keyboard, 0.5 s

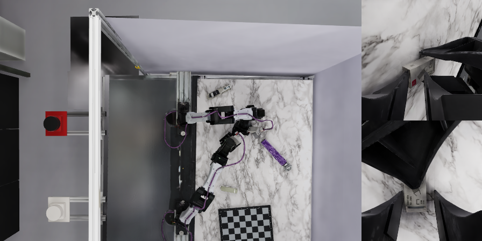R 239 1976 -108, 48 73 49, 73 -2 -68, 46. L 263 1972 -82, -11 57 -81, -43 -76 -48, 22. Camera 1995, -3 100 0, 100 3 0

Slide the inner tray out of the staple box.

R> a9 r1 s12 L> x1
